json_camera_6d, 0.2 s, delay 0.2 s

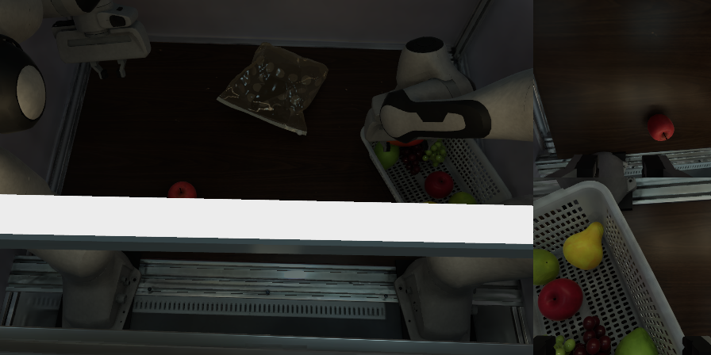R 331 -74 1123, 10 64 76, -99 3 11, 77. L -357 -241 1096, 9 81 58, 100 -5 -8, 27. Camera 1150, 2 -45 -89
{"right": {"position": [0.331, -0.074, 1.123], "rotation": [-0.042, 0.767, -0.640, -0.994, 0.035, 0.106], "gripper": 0.077}, "left": {"position": [-0.357, -0.241, 1.096], "rotation": [0.036, -0.586, 0.809, 0.995, -0.054, -0.084], "gripper": 0.027}}

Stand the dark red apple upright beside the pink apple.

{"right": {"position": [0.419, -0.058, 1.168], "rotation": [0.260, 0.612, -0.747, -0.925, 0.380, -0.011], "gripper": 0.078}, "left": {"position": [-0.357, -0.241, 1.096], "rotation": [0.036, -0.586, 0.809, 0.995, -0.054, -0.084], "gripper": 0.027}}
